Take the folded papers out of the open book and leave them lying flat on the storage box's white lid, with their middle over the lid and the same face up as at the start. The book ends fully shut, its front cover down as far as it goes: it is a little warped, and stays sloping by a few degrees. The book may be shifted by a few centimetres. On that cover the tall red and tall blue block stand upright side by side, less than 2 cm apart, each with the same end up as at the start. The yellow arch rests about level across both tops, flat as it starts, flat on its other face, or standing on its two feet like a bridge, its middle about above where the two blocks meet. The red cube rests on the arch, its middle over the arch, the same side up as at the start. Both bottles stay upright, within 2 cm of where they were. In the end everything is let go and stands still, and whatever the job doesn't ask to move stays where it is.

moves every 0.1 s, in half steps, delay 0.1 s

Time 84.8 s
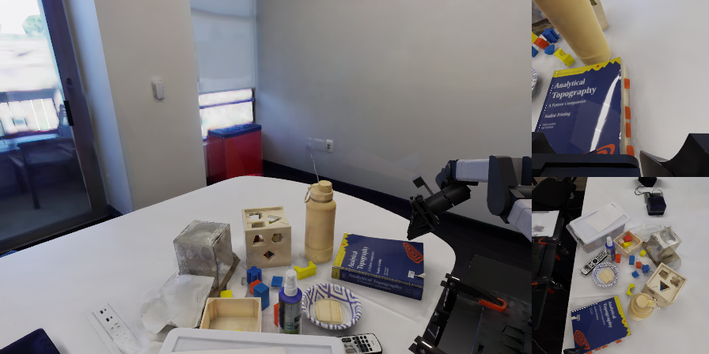C522 R608635457426564518542524588054

R502512494
R502512494
R502512494
R502512494
R504494495
R505474497497502497500
R503430500497504497500
R502388504500506497500
R480364502504512495500
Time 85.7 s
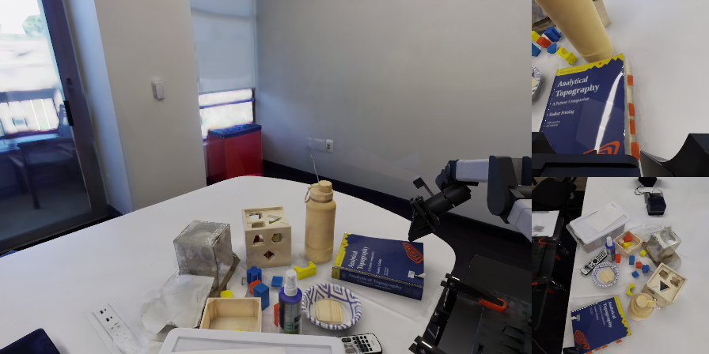C522 R609634455426566516543527586054

R461352497508516494500
R414394479509522489500
R376444484516524487500
R350496475513528487506
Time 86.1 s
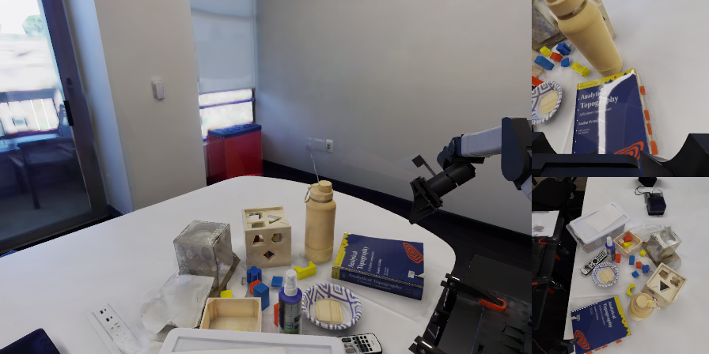C522 R602616448430569519550528582054

R343520480513534487506
R350520488516540487505
R356504493519544487500
R355490501522546489500
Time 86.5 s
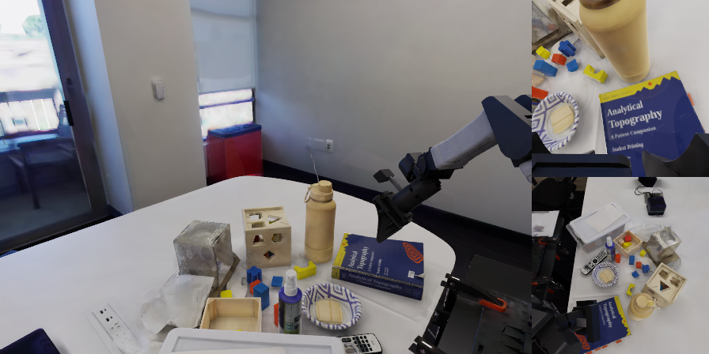C522 R575623434439576522560526576060

R352484498522548492500
R350490488519548492505
R351498477513550493505
R352502470511550493505
